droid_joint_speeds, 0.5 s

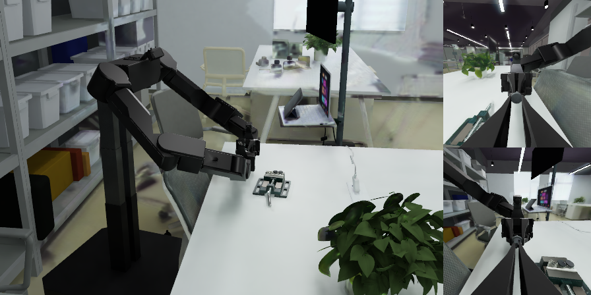R joints -56 17 67 -46 -16 68 -50, 475 6 151, -17 98 9, 99 17 0, 5. L joints 42 -29 -58 65 35 -49 32, 470 34 153, 16 -97 19, -99 -17 0, 18. Camera 983 -1670 813, -32 88 -34, 94 34 0

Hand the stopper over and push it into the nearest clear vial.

[0.00, 0.00, 0.00, 0.00, -0.01, 0.00, 0.02, 0.72, 0.00, 0.00, 0.00, 0.00, 0.00, 0.00, 0.00, 1.00]
